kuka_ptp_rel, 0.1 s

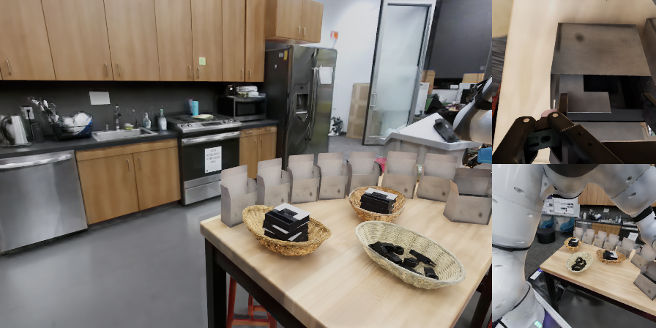R joints -29 25 -25 -107 20 161 -8, 452 -603 119, 27 -43 -86, 84 54 -1, 72. Camera 77 516 423, 84 -45 -31, -47 -88 1

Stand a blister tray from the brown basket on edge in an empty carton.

PTP_REL {A1 -0.01, A2 -0.04, A3 0.11, A4 -0.38, A5 0.09, A6 0.37, A7 -0.11}
GRIP(62.0)
